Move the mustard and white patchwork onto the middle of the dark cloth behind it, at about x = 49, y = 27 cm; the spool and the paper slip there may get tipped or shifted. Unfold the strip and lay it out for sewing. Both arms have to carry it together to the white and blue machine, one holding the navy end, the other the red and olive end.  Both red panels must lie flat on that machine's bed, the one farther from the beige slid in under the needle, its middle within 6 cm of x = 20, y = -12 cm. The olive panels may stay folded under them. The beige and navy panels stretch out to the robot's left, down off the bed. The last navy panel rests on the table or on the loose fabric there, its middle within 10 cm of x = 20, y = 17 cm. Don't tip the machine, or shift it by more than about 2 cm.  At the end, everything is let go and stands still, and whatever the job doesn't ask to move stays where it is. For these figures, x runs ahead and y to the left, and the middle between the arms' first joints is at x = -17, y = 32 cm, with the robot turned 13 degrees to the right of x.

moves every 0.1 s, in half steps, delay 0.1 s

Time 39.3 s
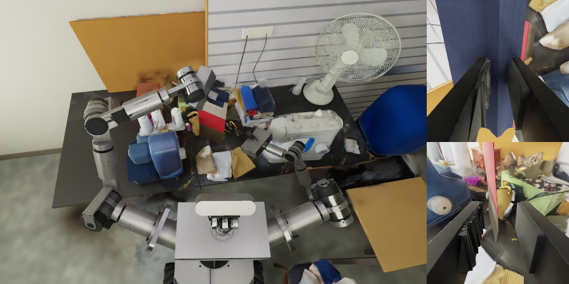C561 R533747400427535559563500578031e630772330 L500686407522587544461549423017e424632338

R496502501502500506500 L503498503500508500490
R496500501502500506500 L504500502500506500490
R497500500504500505495 L503500500500506500490
R497502500503500503495 L501500502500508500490
R496500501504500505500 L501500502500506500490
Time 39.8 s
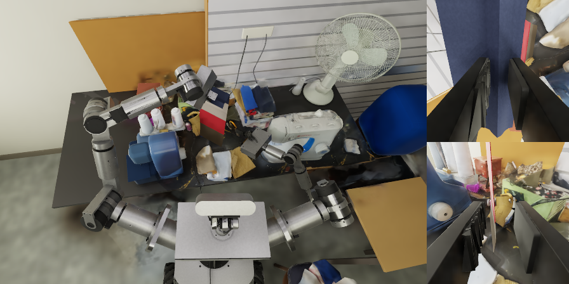C561 R532747400425528560562500578028e632774324 L500686407525587543455549426017e422633339

R496498501504500505500 L503502500500506500490
R496502501504500505500 L503500500500508500490
R496500501504500505500 L501500502500508500490
R497500500504498505500 L503500503500506500490
R496498501504498505500 L504500502500506500490
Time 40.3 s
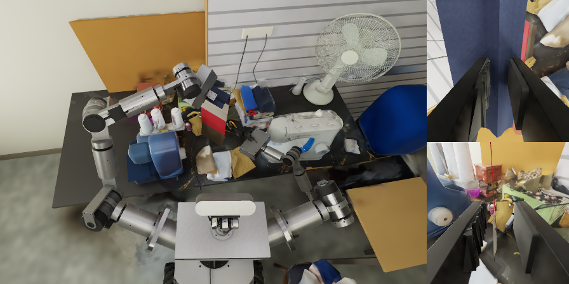C561 R531746400424522561562500578027e632775321 L501686408528587541450549429017e421633341

R496502501503500503500e493506482 L503500500500506500490
R496500501504500505500e492506481 L501500502500506500490
L501500502500506500490
hold
hold
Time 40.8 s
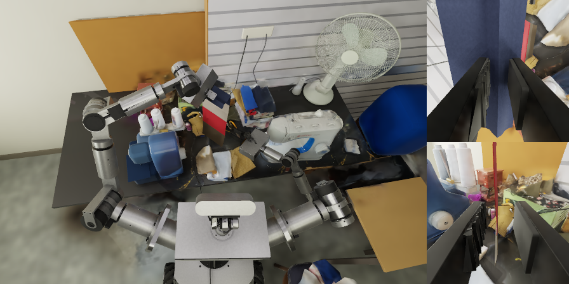C561 R530746401423518561562499579027e632776318 L502686408530587540446550432017e420634342

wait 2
R490500506501500502495
R480502514501500502495
R476504515500500500495
R476504515500500500495
R478504514
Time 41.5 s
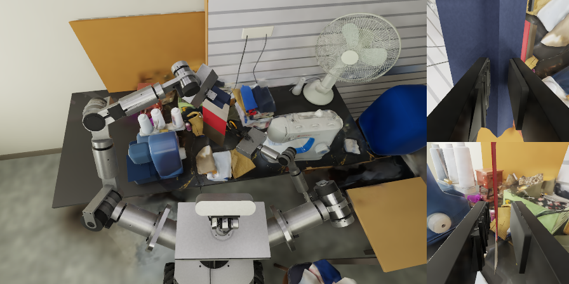C561 R526747403423518561562500579020e629776320 L502686408530587540446550432017e420634342

R476504515
R477504517
R485502510
R491500505500500500495
R492500506500500500495
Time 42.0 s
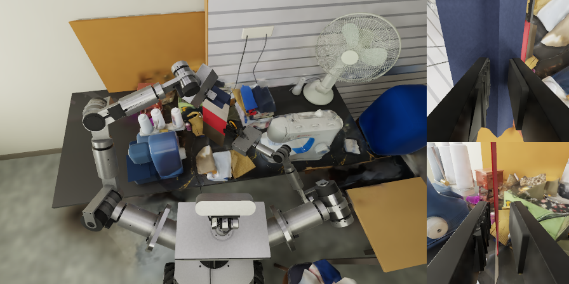C561 R521748407423518561562500579017e624776323 L502686408530587540446550432017e420634342

R495500504500500500495
R500500500500500500495
R500498500500500500495
R500500500500500500495
R500500500500500500495
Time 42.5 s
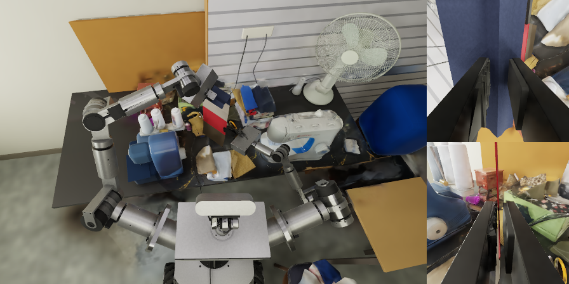C561 R520748408423518561562500579005e623776323 L502686408530587540446550432017e420634342

hold
hold
hold
hold
R503502497506502495509 L498508491500502500490
R509506495513504491500 L494514481500504500490
